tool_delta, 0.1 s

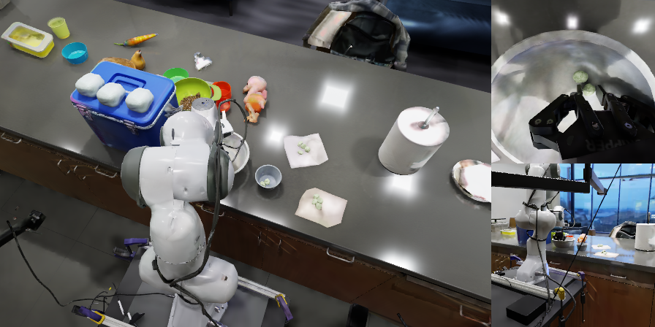R -131 1121 679, 1 100 -3, -95 1 32, 33. Camera 1141, 0 86 52, 100 0 0

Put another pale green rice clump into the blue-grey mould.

R498500503499497498501
